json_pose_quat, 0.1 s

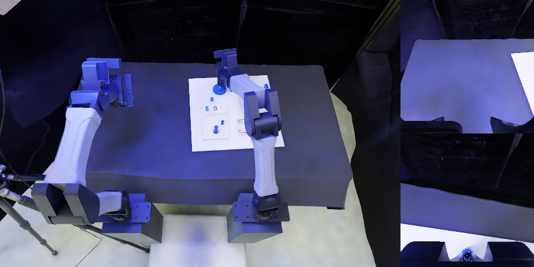R 585 -133 37, 76 14 -63, 19 -98 1, 12. L 340 247 227, 74 0 -67, -2 -100 -2, 73. Camera -162 -27 917, 47 0 -88, -1 -100 0
{"right": {"position": [0.585, -0.133, 0.037], "rotation": [0.038, -0.899, -0.087, -0.428], "gripper": 0.012}, "left": {"position": [0.340, 0.247, 0.227], "rotation": [0.003, -0.914, 0.012, -0.405], "gripper": 0.073}}

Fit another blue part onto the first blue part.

{"right": {"position": [0.590, -0.132, 0.026], "rotation": [0.041, -0.906, -0.090, -0.412], "gripper": 0.000}, "left": {"rotation": [0.003, -0.915, 0.013, -0.404]}}
